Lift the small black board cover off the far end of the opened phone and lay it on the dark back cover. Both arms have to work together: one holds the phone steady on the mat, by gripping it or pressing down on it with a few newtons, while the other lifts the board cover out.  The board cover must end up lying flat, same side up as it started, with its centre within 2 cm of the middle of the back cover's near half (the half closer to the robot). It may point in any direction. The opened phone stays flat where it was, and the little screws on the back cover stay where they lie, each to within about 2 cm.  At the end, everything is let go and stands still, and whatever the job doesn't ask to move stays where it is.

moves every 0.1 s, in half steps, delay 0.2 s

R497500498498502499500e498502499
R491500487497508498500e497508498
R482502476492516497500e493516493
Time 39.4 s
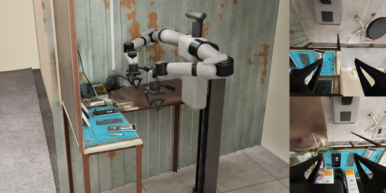C520 R483665744503600498532497405089e515601822 L512664656500600497538497408089e589599622

R473500461486524496500e490522489
R464500453484530492500e486528484
R456500443480536490500e481534478
R449498431479540489500e478538471
R445502427478544486500e474540467
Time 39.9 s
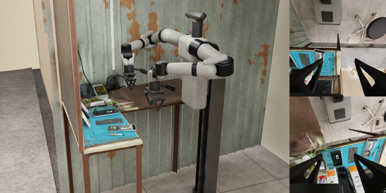C520 R476666737506599490512489401089e513606819 L512664656500600497538497408089e589599622

R442504420478546483500e472540458
R441506414479548481500e469540452
R443510408480548480500e468538443
R446514406484548478500e465534437
R452520405489548476500e465530430
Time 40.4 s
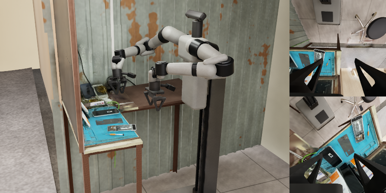C520 R461669721511595470468475409089e506615810 L512664656500600497538497408089e589599622

R459522402492546478500e464524422
R469526401497544479500e466518416
R479530403501542479500e469512411
R489532407505540482500e471506408
R497532412510536485500e475500406
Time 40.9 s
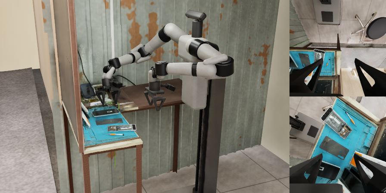C520 R449678700514591460427482434089e498621792 L512664656500600497538497408089e589599622

R505528422515534488500e481492404
R511524428520530491500e485488405
R515518436520528494500e491484406
R519514445522526500500e495480411
R518508457522524502500e500476419
